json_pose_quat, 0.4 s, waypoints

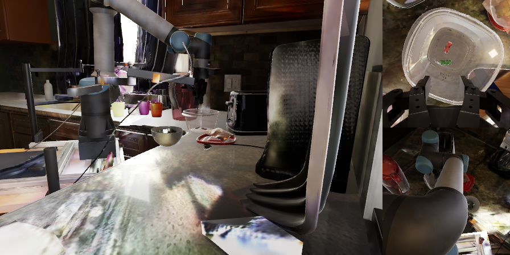R 459 38 139, -4 7 -100, -63 -78 -3, 42. Camera 85 -1141 294, 27 94 -22, 96 -27 1
{"arm": {"position": [0.459, 0.038, 0.139], "rotation": [0.025, -0.942, 0.333, 0.028], "gripper": 0.042}}

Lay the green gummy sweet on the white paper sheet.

{"arm": {"position": [0.458, 0.040, 0.025], "rotation": [0.028, -0.907, 0.420, 0.024]}}
